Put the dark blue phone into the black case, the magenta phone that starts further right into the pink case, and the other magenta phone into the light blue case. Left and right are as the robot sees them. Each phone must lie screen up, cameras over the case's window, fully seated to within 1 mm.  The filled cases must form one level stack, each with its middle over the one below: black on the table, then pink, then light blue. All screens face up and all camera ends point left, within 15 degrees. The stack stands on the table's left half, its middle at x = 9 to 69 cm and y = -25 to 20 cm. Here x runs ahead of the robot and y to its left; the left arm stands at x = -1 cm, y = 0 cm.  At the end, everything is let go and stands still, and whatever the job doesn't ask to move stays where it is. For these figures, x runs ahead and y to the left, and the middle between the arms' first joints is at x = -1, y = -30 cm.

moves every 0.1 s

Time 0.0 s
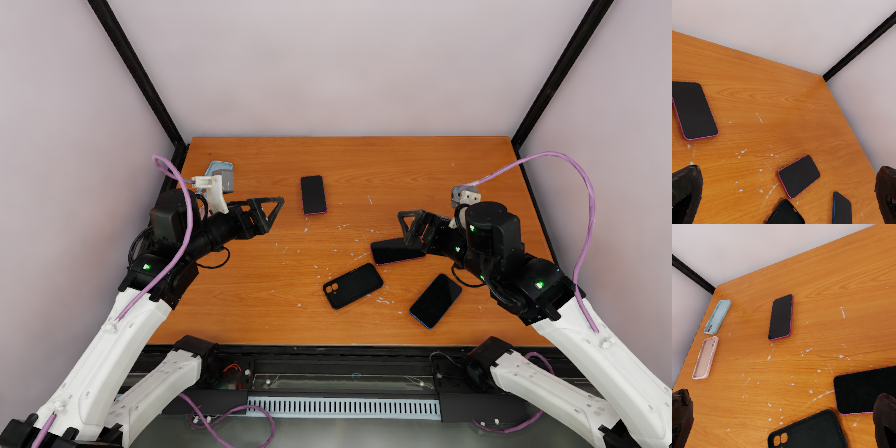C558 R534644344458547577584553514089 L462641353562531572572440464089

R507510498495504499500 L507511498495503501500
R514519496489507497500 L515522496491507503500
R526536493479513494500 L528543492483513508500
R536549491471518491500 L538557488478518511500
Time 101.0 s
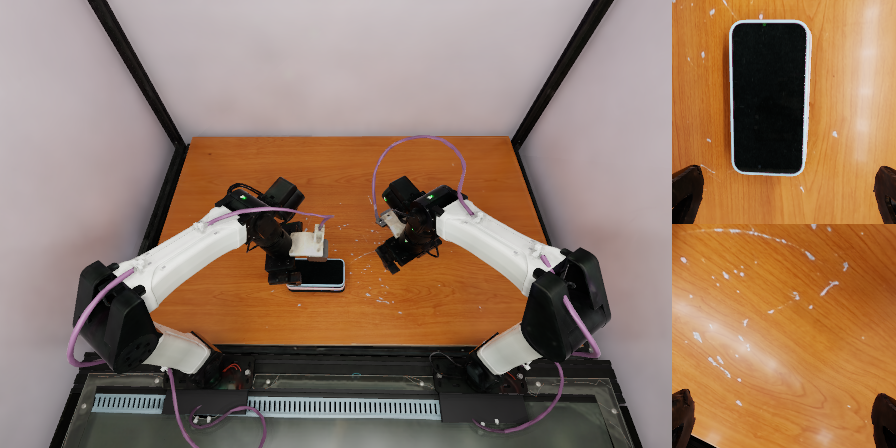C558 R533688342493599511584500555087 L473682334529596503500503400088

L483496485496502503500
L489501489497502503500
L492502492497502502500
L493502493498502502500
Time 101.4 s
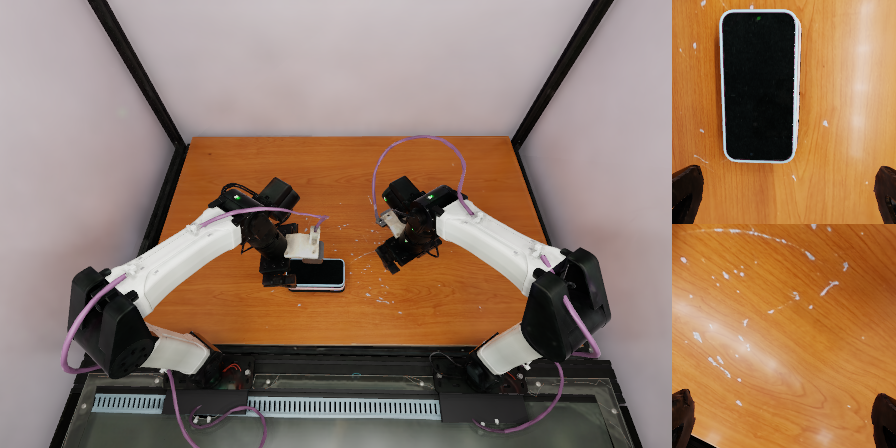C558 R533688342493599511584500555087 L471681332528596501499501400088

L493502494498502502500
L494501495
L495501496
L496501497
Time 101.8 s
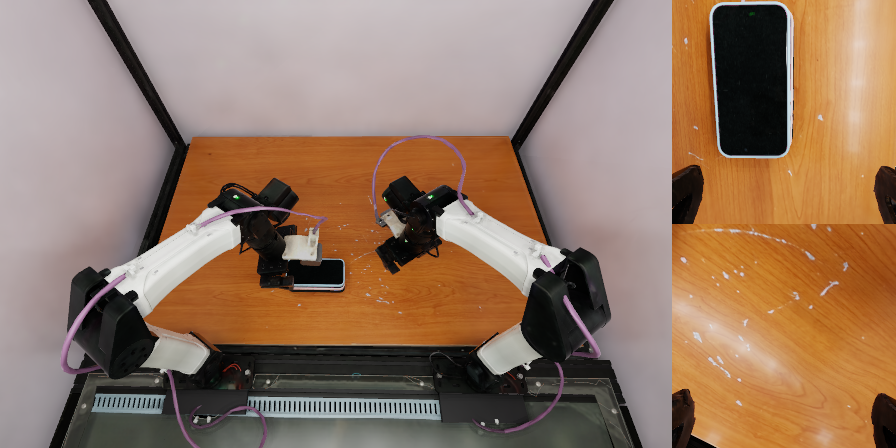C558 R533688342493599511584500555087 L470681331527596499497500400088

L498501498
L499501499
hold
hold
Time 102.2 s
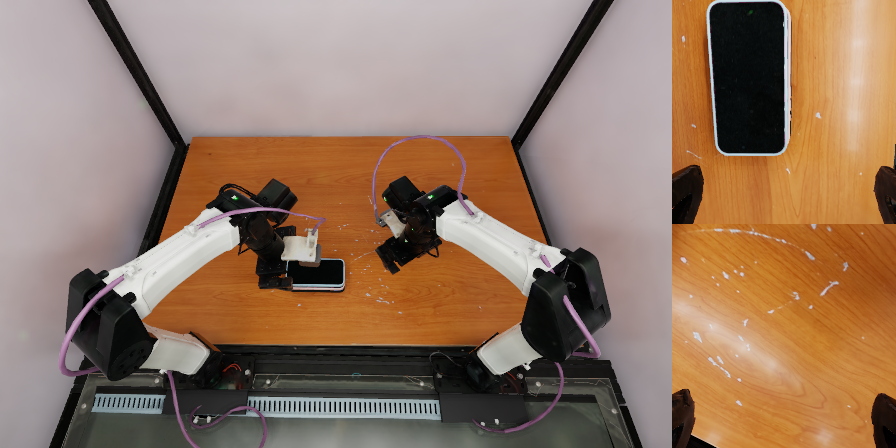C558 R533688342493599511584500555087 L469681330527596499497500400088

hold
hold
hold
hold
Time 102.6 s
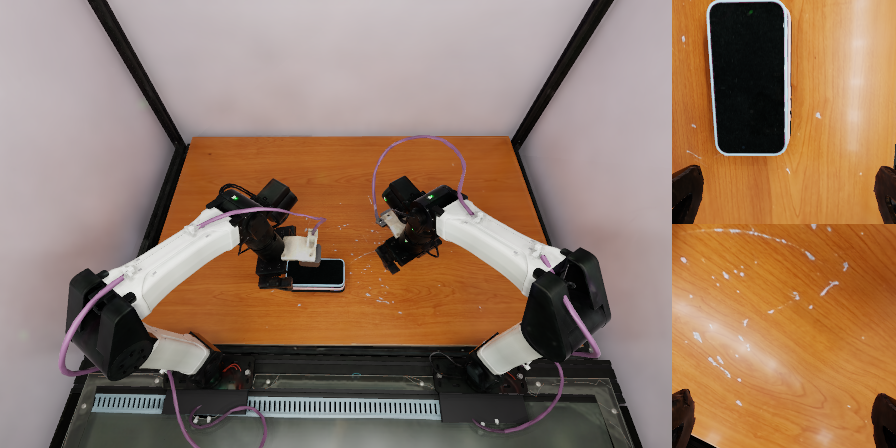C558 R533688342493599511584500555087 L469681330527596499497500400088

hold
hold
hold
hold
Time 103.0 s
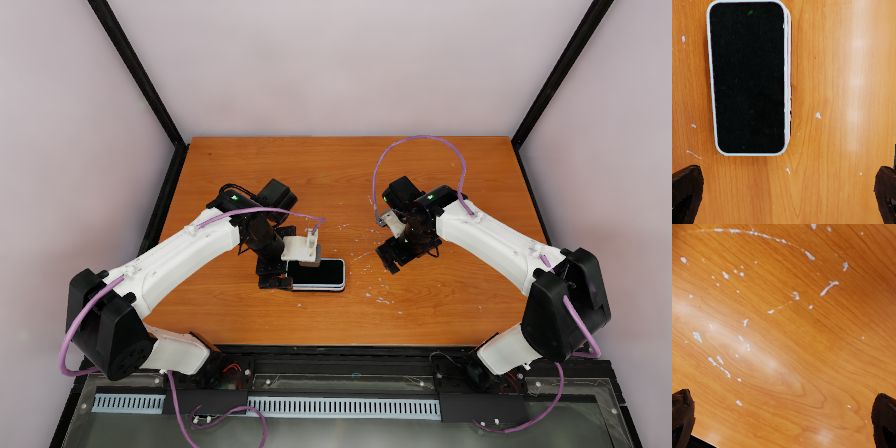C558 R533688342493599511584500555088 L469681330527596499497500400088

hold
hold
hold
hold
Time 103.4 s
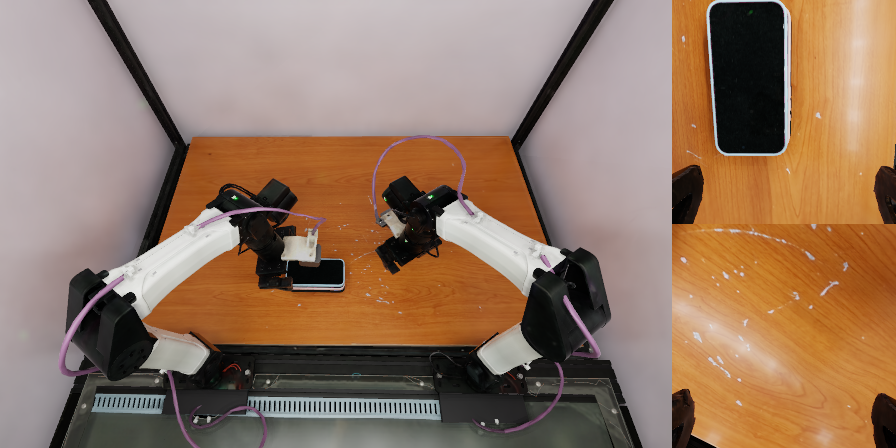C558 R533688342493599511584500555088 L469681330527596499497500400088

done
